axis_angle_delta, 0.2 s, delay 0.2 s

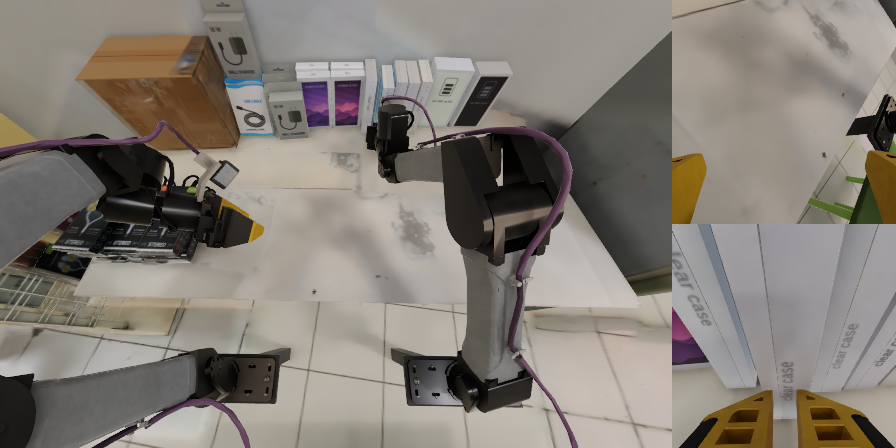R 623 -119 57, 93 -3 -36, -4 -100 -1, 9. L 269 175 149, 14 -76 -63, -56 -59 58, 92. Camera 84 3 525, 43 2 -90, 1 -100 -2

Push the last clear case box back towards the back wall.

right position: 2.0 -0.2 -0.6; rotation: -0.70 0.66 0.26 1.3; gripper: 1.0
left position: 0.0 0.0 0.0; rotation: 0.38 0.89 -0.26 0.1; gripper: 9.3
